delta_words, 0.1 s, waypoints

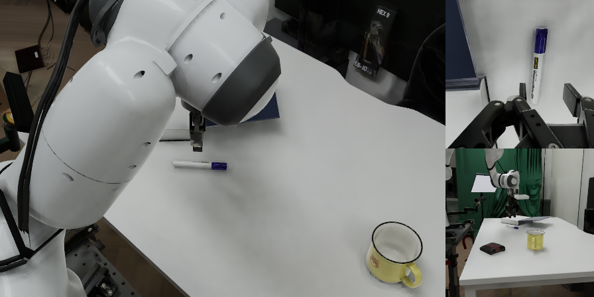R -60 847 837, -3 100 -2, -3 -2 -100, 45. Camera 938, 0 72 69, 100 0 0

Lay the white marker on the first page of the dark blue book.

R left 2 up 1 near 4 tipaway 1 ccw 1 tipright 2 close 1
